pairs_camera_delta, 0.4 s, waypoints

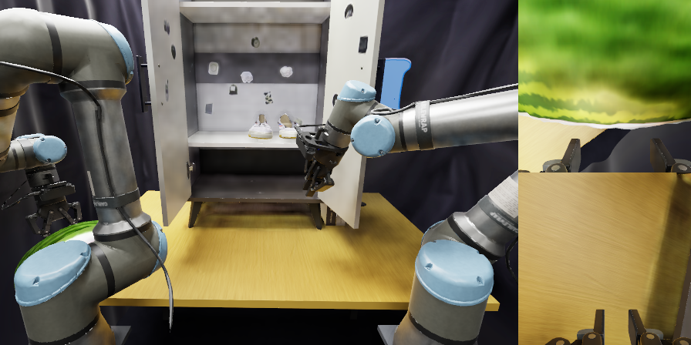R 144 50 848, -29 76 58, -24 -65 72, 24. L -611 205 907, 21 97 13, -57 23 -79, 62. Camera 532, 1 -96 -28

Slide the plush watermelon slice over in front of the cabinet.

R: position x=+0 y=+0 z=+0 grip=+1 | L: position x=+45 y=+15 z=-34 rotation rx=-0.1 ry=-6.4 rz=-2.0 grip=-1
